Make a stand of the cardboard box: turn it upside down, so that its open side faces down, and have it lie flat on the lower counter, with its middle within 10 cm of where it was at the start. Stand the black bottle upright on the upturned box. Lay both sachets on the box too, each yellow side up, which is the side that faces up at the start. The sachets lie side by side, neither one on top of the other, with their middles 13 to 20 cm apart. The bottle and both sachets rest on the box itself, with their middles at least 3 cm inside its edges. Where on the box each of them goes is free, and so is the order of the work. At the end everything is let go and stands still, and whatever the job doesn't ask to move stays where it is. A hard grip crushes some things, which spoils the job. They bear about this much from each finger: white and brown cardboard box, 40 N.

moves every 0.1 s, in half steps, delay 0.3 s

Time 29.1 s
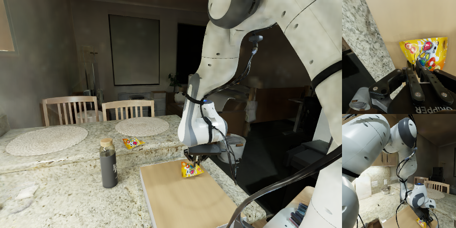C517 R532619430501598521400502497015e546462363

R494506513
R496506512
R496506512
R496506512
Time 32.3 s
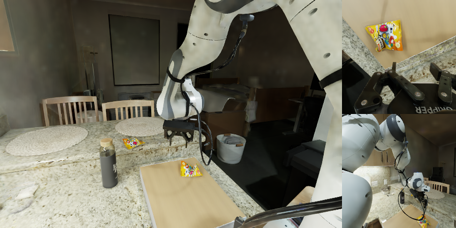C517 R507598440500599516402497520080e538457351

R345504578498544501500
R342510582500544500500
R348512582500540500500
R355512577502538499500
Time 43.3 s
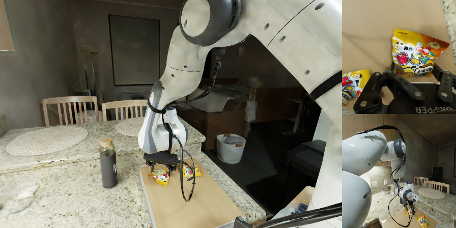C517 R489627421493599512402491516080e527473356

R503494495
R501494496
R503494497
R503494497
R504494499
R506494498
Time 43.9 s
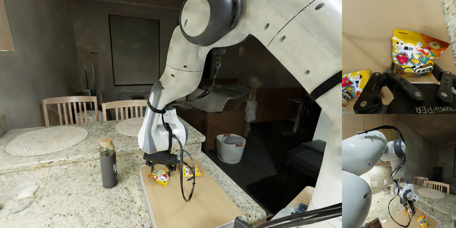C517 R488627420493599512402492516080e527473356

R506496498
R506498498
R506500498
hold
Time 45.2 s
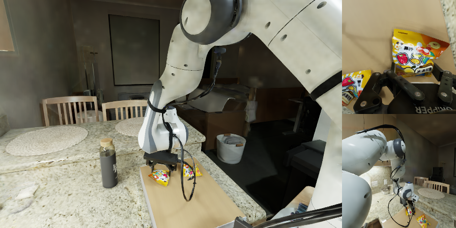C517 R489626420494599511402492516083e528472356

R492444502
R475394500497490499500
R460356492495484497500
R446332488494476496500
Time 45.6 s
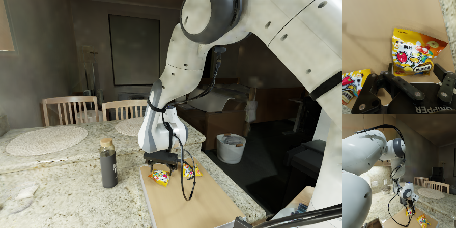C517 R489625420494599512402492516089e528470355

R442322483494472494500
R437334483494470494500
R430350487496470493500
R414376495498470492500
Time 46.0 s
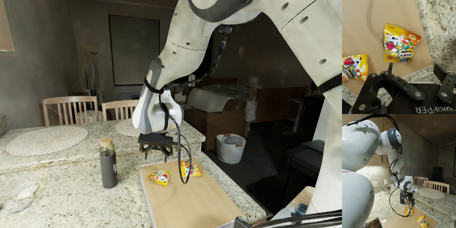C517 R481606420493599509401493507089e531460347

R399396502497470491500
R379422504499468490500
R362442510499468490500
R350468511499468490500
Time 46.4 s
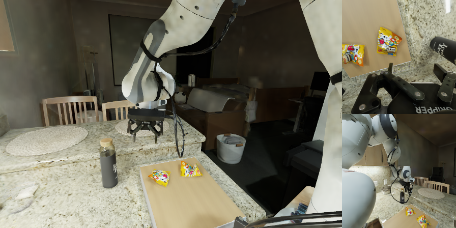C517 R470582416494600504400494492089e537450340

R343492516499470490500
R356512522501474491500
R372524527502478493500
R403528532504482492500
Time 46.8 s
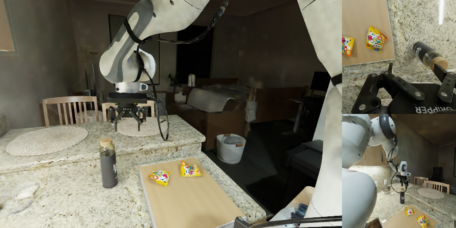C517 R451568412496600500403496478089e534452338

R429526534504488494500
R456524533504492494500
R474520530505494496500
R486520528503496497500
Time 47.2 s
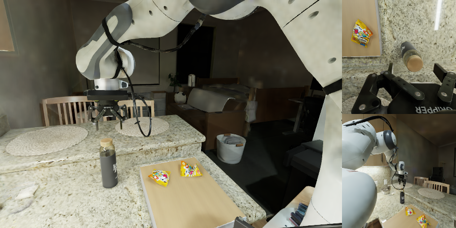C517 R433568411498600498406498467089e525462341

R491518524
R493518523
R495518525
R494518521
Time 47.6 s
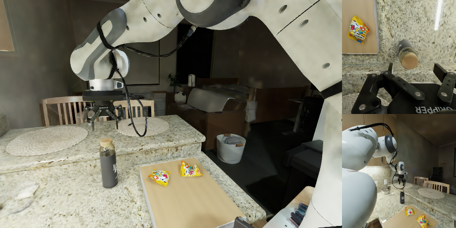C517 R431568411499600498406498466089e523466343

R495514516
R496506508
hold
R499496496
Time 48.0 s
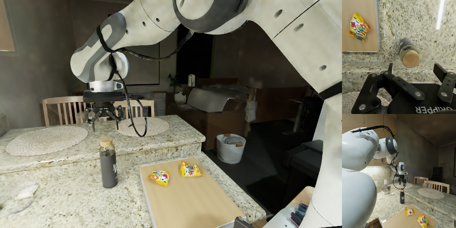C517 R431570414500600499406500465089e522468344

R501494496
R503496495
R503498497
R505498496
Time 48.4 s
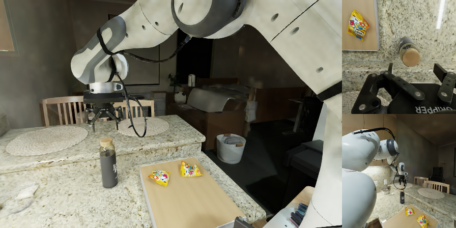C517 R430571415500600500406500465089e521469345

R505498496
R503498497
R503498497
R503498497
R503516497
R503534497
R499568498
R494598502
R489608506
R487608511
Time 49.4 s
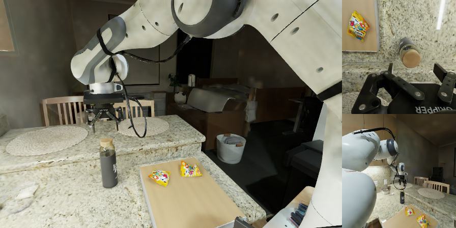C517 R430572414501600499406500465089e521470345

R485588511504502505500
R485568511504502505500
R483546512504502507500
R481534513502502508500
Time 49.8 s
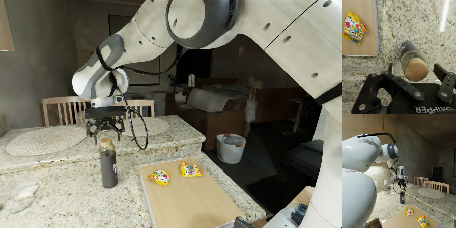C517 R431586413503600498407502464089e519475346

R481522513502502508500
R483516512502502506500
R483514512502502506500
R481512513502502508500
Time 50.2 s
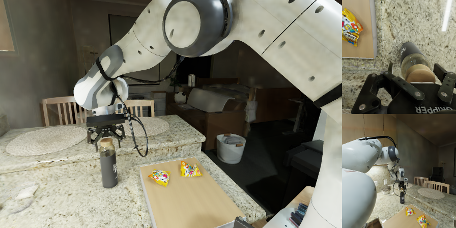C517 R432592413503600499407502464089e517478347

R481512513502502508500
R481512513502502506500
R487512511
R488510508
R491506505
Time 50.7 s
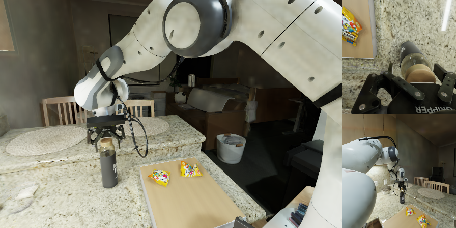C517 R431593414502600499407502464089e517479347

R494502500
R496498499
R499496498
hold
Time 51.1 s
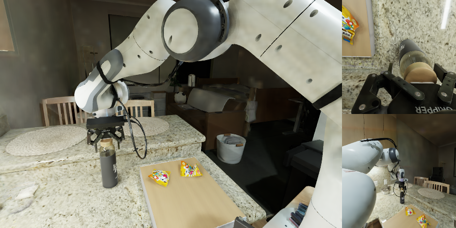C517 R430595415501600500406501465089e517480348

R503498497
R503500497
R503500497
R503498497
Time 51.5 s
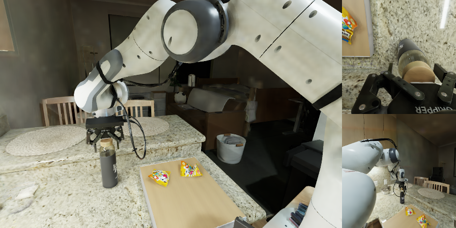C517 R429594415500600500406500465089e517481348

R503500497
R503500497
R503500497
R503500497500500500460
R505498496500500500460
R505500496500500500460
R505500496500500500460
R503498497500500500460
R503498497500500500460
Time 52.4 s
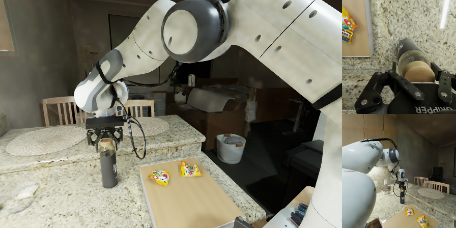C517 R429594415500600500406500465071e517481348

R503484497500500500460
R504472499
R507436496
R509400495
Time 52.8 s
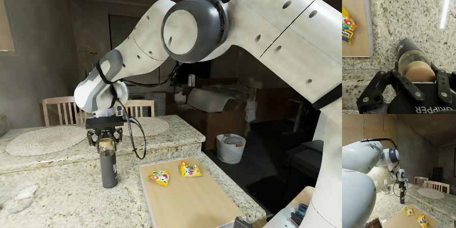C517 R429594415500600500406500465067e517480348

R530376484
R553368470
R591392449
R623420432
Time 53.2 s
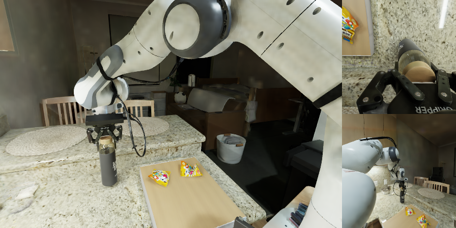C517 R429589415499600500406499465067e518477347

R648448420503498495490
R662466415505496496490
R667472413506496498490
R668472415506494500490
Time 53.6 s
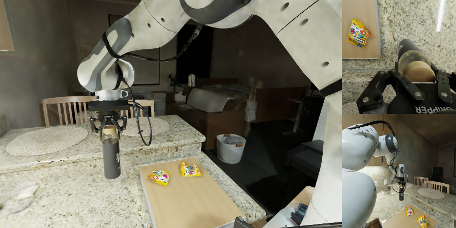C517 R438577408499600497406498467067e526463342

R664470423507494502490
R660468430508494504490
R658470442508494504490
R654470449508494506490
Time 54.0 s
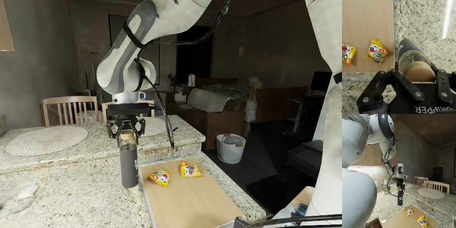C517 R461577396502600497405501467067e538448335

R645474461506494506490
R634476471506494506490
R613482484506494506490
R593486495509494508490
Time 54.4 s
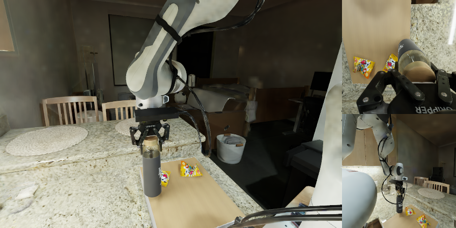C517 R485577385503600497406502467067e553438328

R563494505509494508490
R541502510509496508490
R516504518506496506490
R502506525508494506490
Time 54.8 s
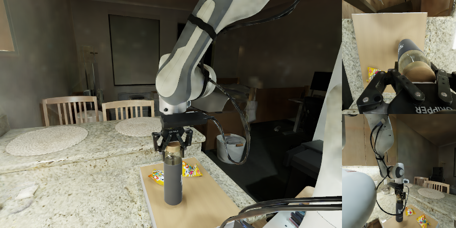C517 R504579379503600497406502467067e564433324

R489504531508494506490
R484504535506496504490
R482504535506496504490
R480502536506498504490
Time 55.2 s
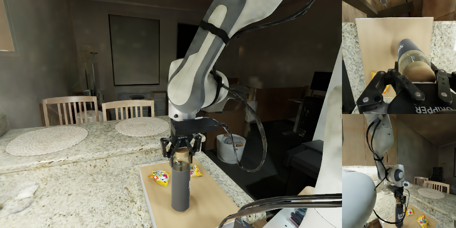C517 R509583377502600497406501467067e567433323

R478496537506498504490
R478494537506498504490
R478494537506498504490
R478494537506498504490
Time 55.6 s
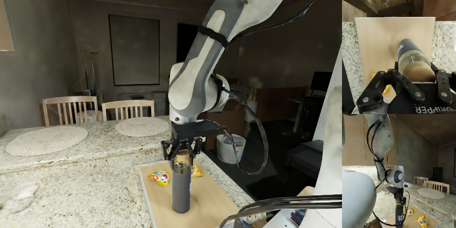C517 R510585376502600498406501466067e565433324

R478494537506498504490
R478494537506498504490
R482494533
R485494526
R491494518
R496494508
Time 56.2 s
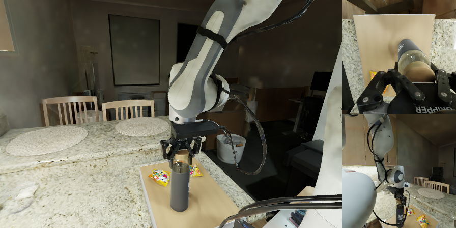C517 R509585378501600499406500466067e564434325

R500496500
R501496496
R502496493
R502496493
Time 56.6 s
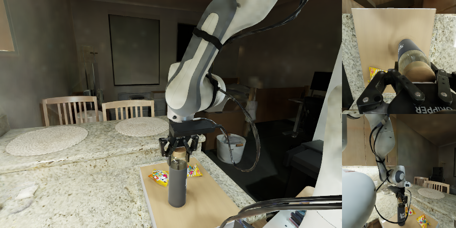C517 R507585382500600500406500465067e563434326

R502496493
R502496493
R502496493
R502496493
R502496493
R502496493
R502496493498500501522
R502498493500500500522
R503498495500500500522
R504502494500500500514
R504506494499500498505
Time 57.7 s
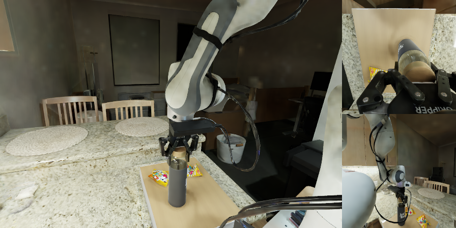C517 R507584382500600500406500465071e563434325

R505508496
R502492499
R499474503
R497430505
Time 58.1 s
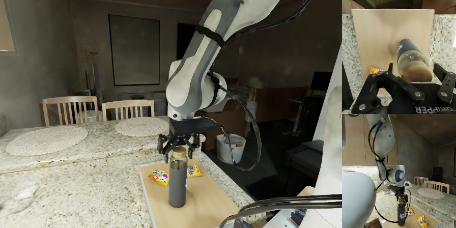C517 R507583381499600500406500465089e565433325

R496390508
R496366512
R499358515
R503386516
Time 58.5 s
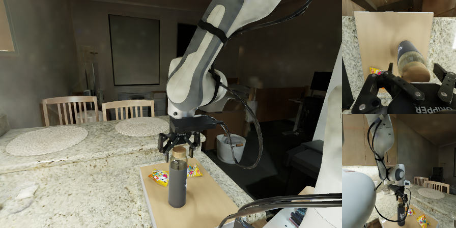C517 R507580380500600499407500464089e568433323

R505416515
R505454515
R505480515
R504494518503502497500
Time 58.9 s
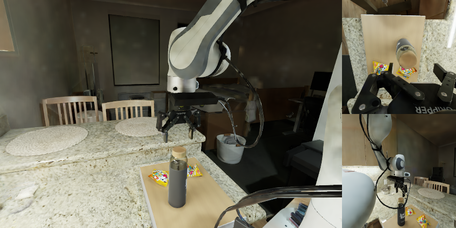C517 R507561380499600498407498464089e582430316

R502500518503502495500
R502500518504502494500
R500500519505502496500
R499500517
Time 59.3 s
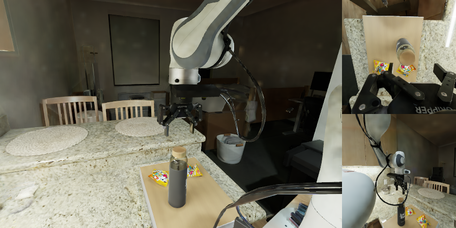C517 R507557379498600498407498464089e586430313

R496502514
R497504509
R496504506
R497504503
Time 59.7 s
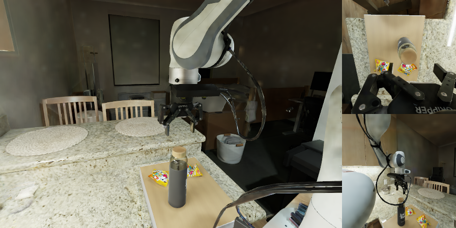C517 R508557381499600500406499465089e586430313

hold
hold
hold
hold
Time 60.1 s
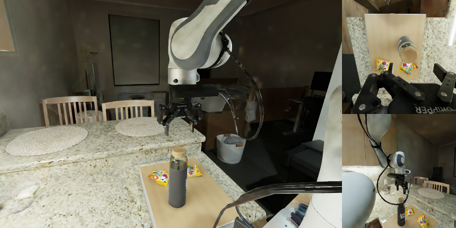C517 R507557382500600500406500465089e584430314

hold
hold
hold
hold
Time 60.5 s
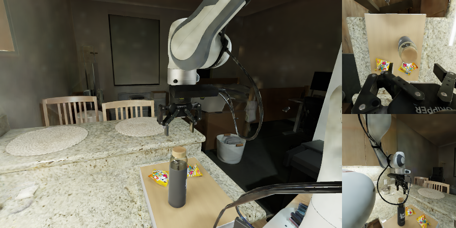C517 R507557382500600500406500465089e584430314

hold
hold
hold
hold
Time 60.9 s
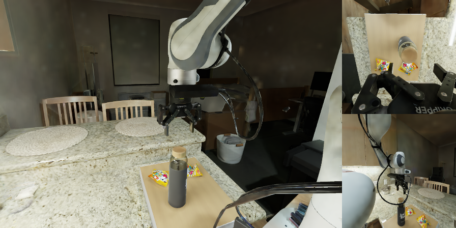C517 R507557382500600500406500465089e584430314

hold
hold
hold
hold
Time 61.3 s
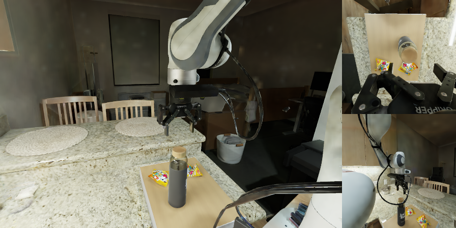C517 R507557382500600500406500465089e584430314

done
